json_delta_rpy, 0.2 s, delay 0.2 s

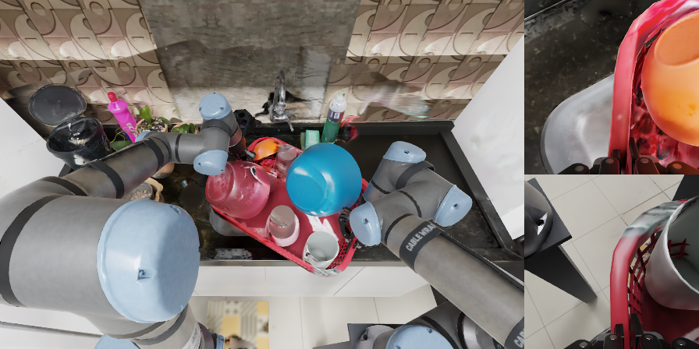R 259 -233 130, -38 23 -90, 53 85 0, 10. L 570 89 132, 21 -15 -97, -47 -88 3, 10. Camera 2 5 859, 57 2 -82, 1 -100 -1

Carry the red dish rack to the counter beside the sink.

{"right": {"position": {"x": 19.8, "y": -52.1, "z": 0.3}, "rotation": {"roll": -0.3, "pitch": 0.0, "yaw": 5.1}, "grip": 0.00}, "left": {"position": {"x": -16.9, "y": -32.6, "z": 0.4}, "rotation": {"roll": 0.0, "pitch": 0.0, "yaw": 5.4}, "grip": 0.00}}
